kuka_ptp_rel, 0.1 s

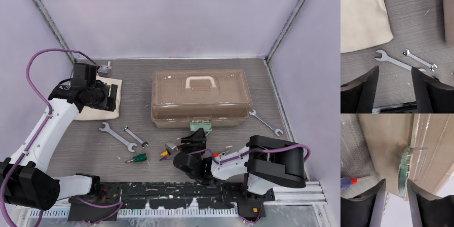R joints 74 92 22 27 67 -50, 227 -121 92, 96 3 -27, 27 0 96, 40. L joints -9 75 69 -48 -1 3, 314 258 198, 57 -9 -82, -21 -98 -3, 61. Camera -112 -5 864, 49 1 -87, -1 -100 -1

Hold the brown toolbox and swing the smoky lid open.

R: PTP_REL {A1 1.87, A2 -0.57, A3 0.92, A4 -6.21, A5 0.98, A6 4.92}
R: GRIP(40.2)
L: PTP_REL {A1 -0.79, A2 -0.54, A3 -0.67, A4 0.54, A5 -0.37, A6 -1.43}
L: GRIP(62.8)
